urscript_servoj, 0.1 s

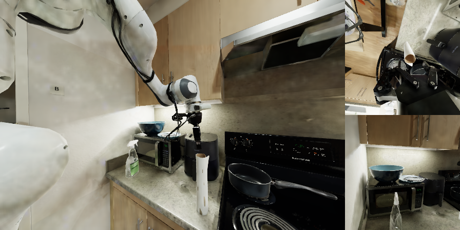R joints 29 1 -52 -124 -8 128 65, 505 -234 327, 2 -14 -99, 99 13 0, 75. Camera 10 -298 483, 92 38 0, 38 -92 -2
servoj([0.5067, 0.0094, -0.9021, -2.1640, -0.1309, 2.2425, 1.1383])
rq_move(37)

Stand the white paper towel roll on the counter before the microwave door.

servoj([0.5065, 0.0157, -0.9020, -2.1669, -0.1256, 2.2491, 1.1328])
